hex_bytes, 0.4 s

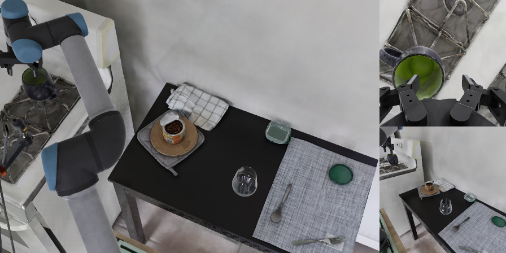R -570 1283 1056, -19 98 -3, -97 -19 -12, 67. Camera 1615, 0 84 55, 100 0 0

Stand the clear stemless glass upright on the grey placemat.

95E688507800800800013
